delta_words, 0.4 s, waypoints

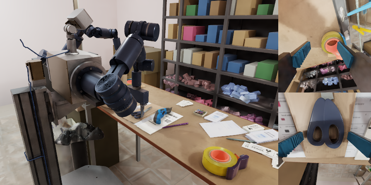R -17 550 1099, 0 100 0, 68 0 -73, 89. L -134 409 1585, 17 98 5, -27 0 96, 54. Camera 579, 0 35 94, 100 0 0

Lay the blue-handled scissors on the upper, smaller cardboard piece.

R right 1 up 46 away 2 close 1 L up 2 away 1 tipleft 1 close 1
